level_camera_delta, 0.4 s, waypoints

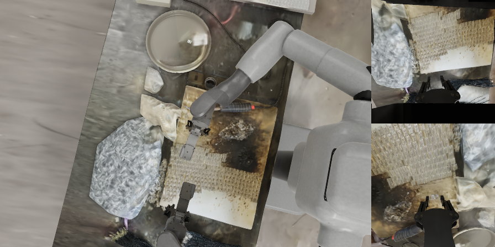R 42 1293 72, -7 98 -16, -93 0 36, 39. L -24 1208 -205, 5 99 16, 95 1 -31, 32. Camera 1312, 0 100 8, 100 0 0

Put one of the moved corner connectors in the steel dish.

R500505499500500500501 L500500500500500500501
